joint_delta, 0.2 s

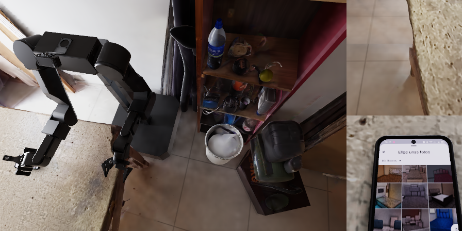R joints -32 -6 -6 -60 17 -78 50, 486 -354 56, 13 -75 -65, -99 -17 -1, 99. L joints -4 -4 0 105 5 -1 -33, 443 209 83, 92 -4 -38, -4 -100 2, 99. Camera 431 639 1068, -35 -20 -91, -24 96 -12

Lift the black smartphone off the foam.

R509498494505462499463499
